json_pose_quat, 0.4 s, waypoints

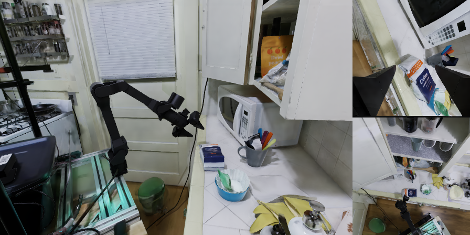R 390 -51 122, 73 -29 -62, 28 -70 66, 86. Camera -73 -691 510, 45 82 -36, 87 -50 -4
{"arm": {"position": [0.390, -0.051, 0.122], "rotation": [0.279, 0.857, 0.273, 0.337], "gripper": 0.086}}

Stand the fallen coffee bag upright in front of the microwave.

{"arm": {"position": [0.367, -0.071, 0.069], "rotation": [0.369, 0.811, 0.369, 0.263]}}
